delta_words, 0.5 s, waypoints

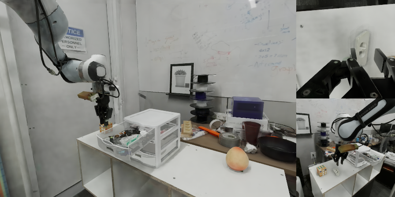R -243 259 741, -2 100 -1, -75 -1 66, 36. Camera 366, -1 18 98, 100 3 0

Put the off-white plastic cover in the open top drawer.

R right 5 down 37 away 15 cw 1 tipright 1 close 1
